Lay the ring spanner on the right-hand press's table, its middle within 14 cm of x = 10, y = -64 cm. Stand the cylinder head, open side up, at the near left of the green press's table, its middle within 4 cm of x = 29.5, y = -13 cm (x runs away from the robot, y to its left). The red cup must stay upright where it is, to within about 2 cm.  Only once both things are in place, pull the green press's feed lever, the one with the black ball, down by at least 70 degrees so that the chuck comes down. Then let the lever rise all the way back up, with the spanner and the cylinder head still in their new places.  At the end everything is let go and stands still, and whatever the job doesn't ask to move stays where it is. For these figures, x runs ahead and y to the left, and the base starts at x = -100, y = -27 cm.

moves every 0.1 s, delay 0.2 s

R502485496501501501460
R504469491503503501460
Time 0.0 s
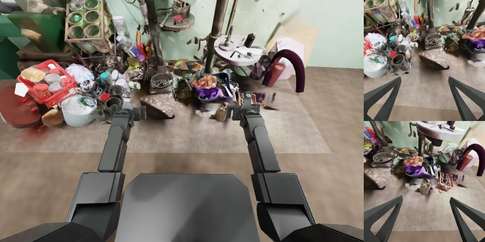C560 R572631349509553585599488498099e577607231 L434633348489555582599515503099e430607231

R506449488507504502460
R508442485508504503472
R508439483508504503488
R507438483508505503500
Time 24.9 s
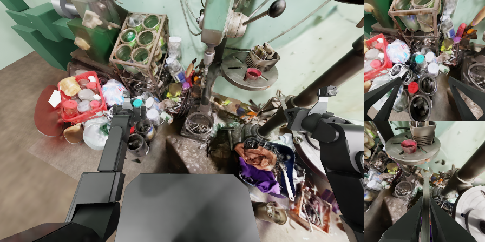C559 R601596313506560580600501492014e615583200 L436632349490556583599515502099e431606232

R525509470
R527511469498500498490
R528512469
R532515469497502498490
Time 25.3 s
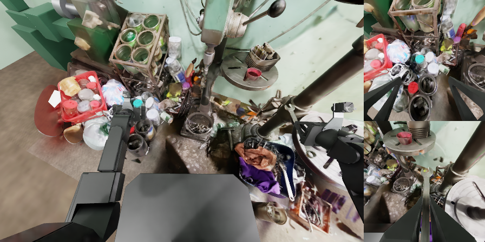C559 R606598303503558581600501495014e616577188 L436632349490556583599515502099e431606232

R533516470497502499490
R534516471498501499490
R532516473497502499490
R532519481496503499490
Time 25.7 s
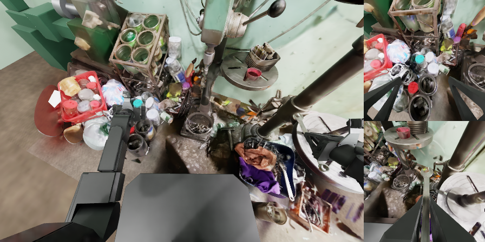C559 R613601293500557582600501499014e616569177 L436632349490556583599515502099e431606232

R528516489497502499490
R528516491497502499490
R523513491497502499490
R520513492497503499490
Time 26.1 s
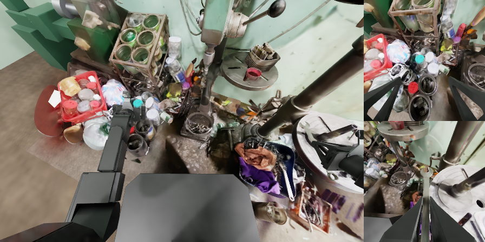C559 R621606288500559581600501500014e617564173 L436632349490556583599515502099e431606232

R517510495
R516510496
R515509497
R514509497
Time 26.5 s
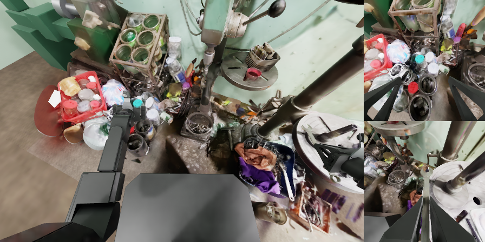C559 R626609287501560580600500499014e618563173 L436632349490556583599515502099e431606232

R513508498
R513508499
R510506499
R508505498
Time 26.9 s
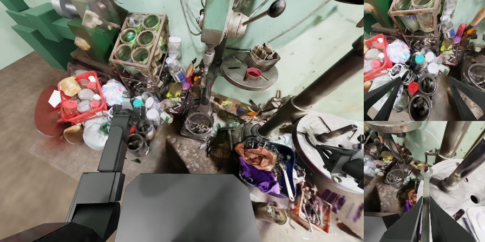C559 R629611287501560580600500499014e619562174 L436632349490556583599515502099e431606232

R505504498
R505503498
R505503498
R505503498
R505502499
R503501499
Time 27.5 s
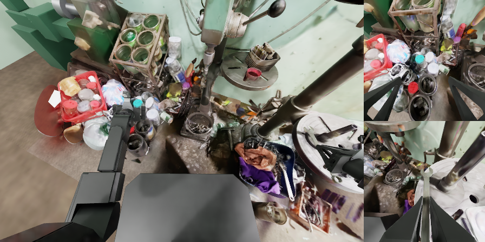C559 R630612287502560580600500498014e619562174 L436632349490556583599515502099e431606232

hold
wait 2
R506504507499499500490
R511508512
R512508513
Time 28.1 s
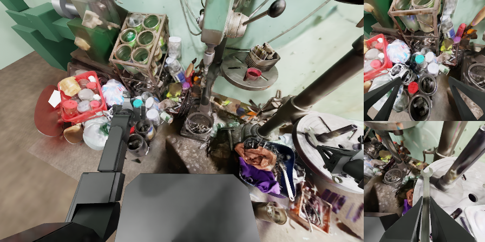C559 R630613287502561579600500498014e619562175 L436632349490556583599515502099e431606232

R509509508499500501490
R505511505
R506509505499499501490
R504508504
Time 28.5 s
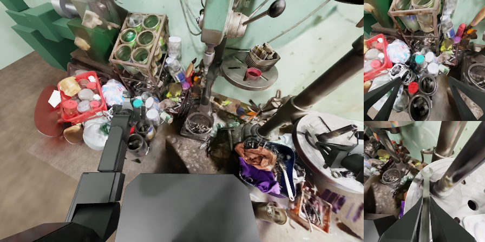C559 R635616292501561579600499499014e622563180 L436632349490556583599515502099e431606232

R503510500
R501513498
R501516497497501501490
R501518496497502501490
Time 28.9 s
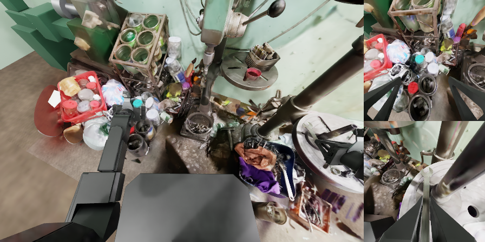C559 R636616294500560580600499501014e624564183 L436632349490556583599515502099e431606232

R502517494496502501490
R502517492496502501490
R503516492496502501490
R503516491496502501490
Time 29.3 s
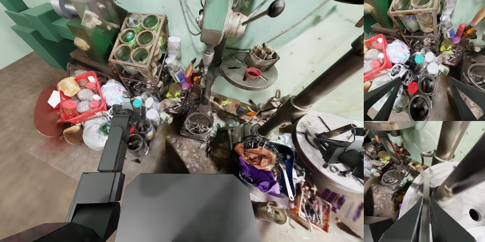C559 R635616295499559581600499502015e624564184 L436632349490556583599515502099e431606232

R503516491496502501490
R503516491495502501490
R503516491495502501490
R503516491496502501490
R503517491496502501490
R503516491495502501490
R503516491495502501490
R503516491496502501490
R502517491496502501490
R498504491495497501490
R493492491495493501490
R488492483496486501490
R485495477499482500490
R493499483499491500490
R502503484498493499490
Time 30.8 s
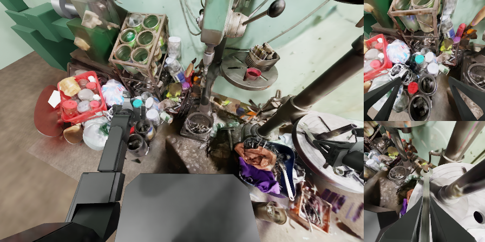C559 R630614292486561578598500517014e627559183 L436632349490556583599515502099e431606232

R499504483499489500490
R505505484498493499490
R508508491
R504509495
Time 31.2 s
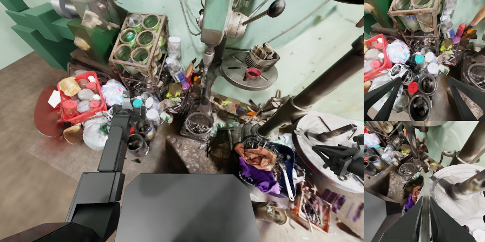C559 R627614287474561575595501532014e629553182 L436632349490556583599515502099e431606232

R501511496
R499509497499500501490
R498508498
R500509498
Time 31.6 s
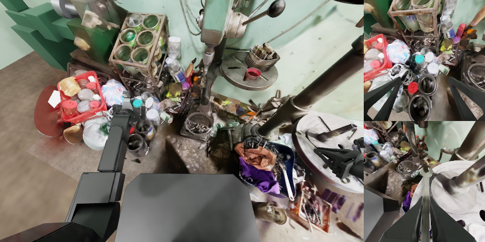C559 R630617285474562574594499533014e630553183 L436632349490556583599515502099e431606232

R500510498
R499509498
R499508497
R498507496
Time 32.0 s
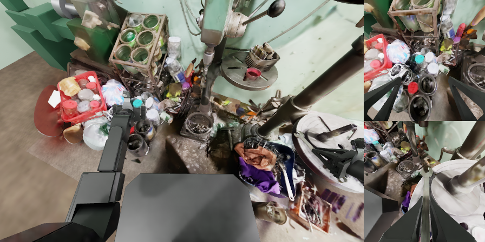C559 R630618286474561575594499534014e630553184 L436632349490556583599515502099e431606232

R498507495
R498507495
R498507495
R498507495
R498507495
R499506495
R499506495
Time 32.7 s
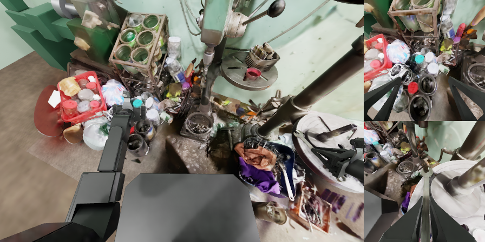C559 R630618286474561575594499534014e630554184 L436632349490556583599515502099e431606232

R499504496
R499504496
R499503496
R499503496
R499503497
R500503497
R500503496
R499503497
R499503496
R500503496
R499503496
R500503496499500500514
R499503497499500500511
R499503497499500500509
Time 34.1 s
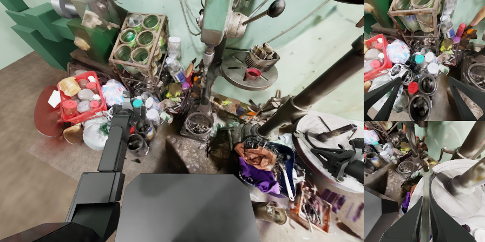C559 R630619286474561575594499533015e630554184 L436632349490556583599515502099e431606232

R498503496
R498503496
R498503496
R499492492
R499481488
R495471492501502500500
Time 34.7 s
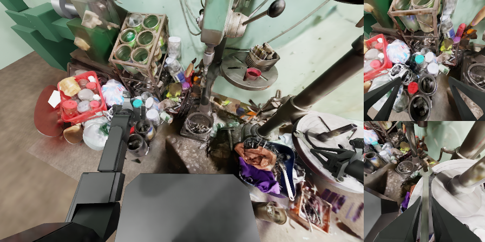C559 R630619286474561575594499533022e629554183 L436632349490556583599515502099e431606232

R491462504504504500500
R480454523509508501500
R474455532510512500500
R464453539513513501500
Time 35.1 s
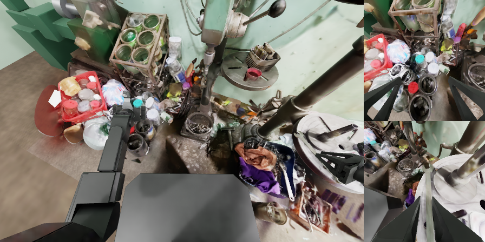C559 R630615282480565573597501525023e627553178 L436632349490556583599515502099e431606232

R460449544514512501500
R458449547513509501500
R459448548514507501500
R464448550514502500540
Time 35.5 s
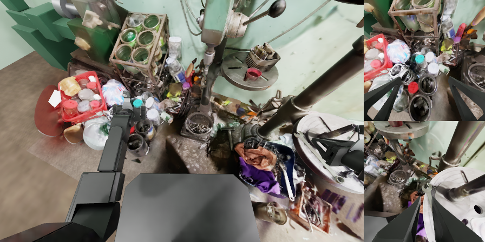C559 R622604293500560580600499501023e620564179 L436632349490556583599515502099e431606232

R467449549512498501540
R478456543510496500540
R484459538510494499529
R490465533508494498517
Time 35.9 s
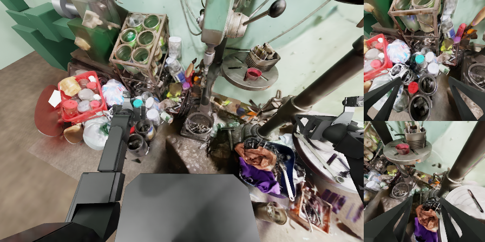C559 R609592311503551586600502495063e618577193 L436632349490556583599515502099e431606232

R496473522506496498506
R498477522505496499500
R496477528504495500500
R496469536506495499500
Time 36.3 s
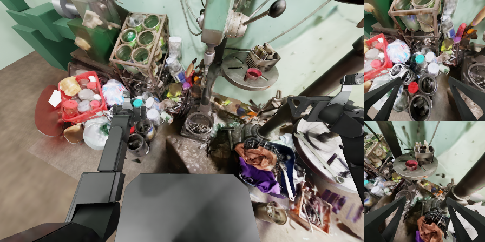C559 R604584322497545589600501502085e621579206 L436632349490556583599515502099e431606232

R501473523506497498500
R501481522504497499500
R499483529503497500500
R500476536505497500500
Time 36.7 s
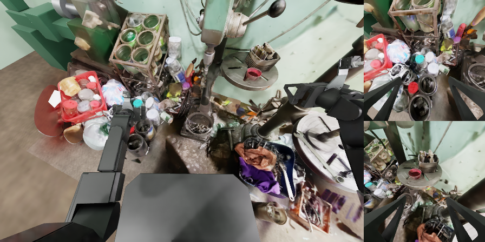C559 R602579332492543590600501509085e623579217 L436632349490556583599515502099e431606232

R502476536505498499500
R503484536503499499500
R504486529503499500500
R506487529503501500500
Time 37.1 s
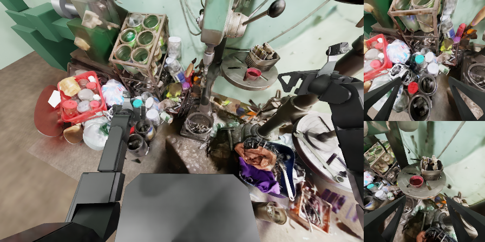C559 R599576345487541590599501514085e623579229 L436632349490556583599515502099e431606232

R504491533
R502490530
R504490530
R506493534
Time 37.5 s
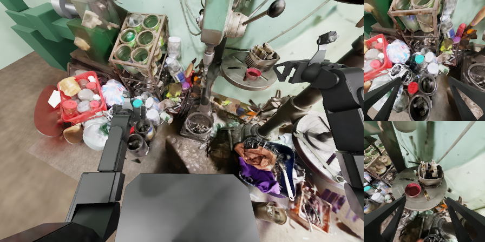C559 R599575357487541590599500515085e622578241 L436632349490556583599515502099e431606232

R506492531
R507492528501502501500
R507494527
R505492527
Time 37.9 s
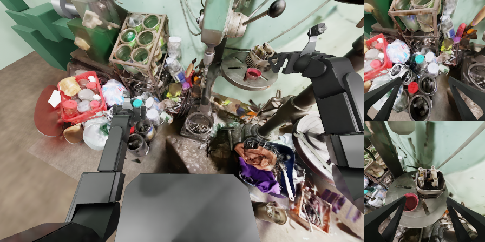C559 R599576368487542590599500515085e619577251 L436632349490556583599515502099e431606232

R505490519503502501500
R506492514
R505491514
R505489514
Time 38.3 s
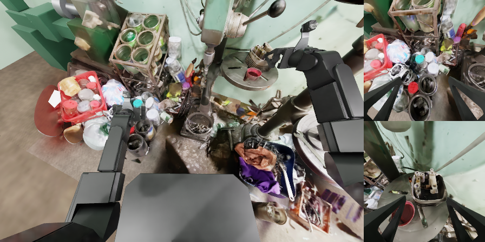C559 R600578377488543590599500513085e617575259 L436632349490556583599515502099e431606232

R506488511
R506489509
R505489509
R504488510
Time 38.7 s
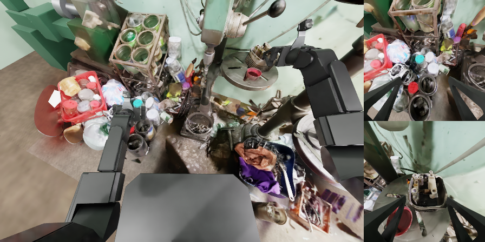C559 R600579381488543590599500513085e616574262 L436632349490556583599515502099e431606232

R504488510
R505487507
R505487504
R505487502
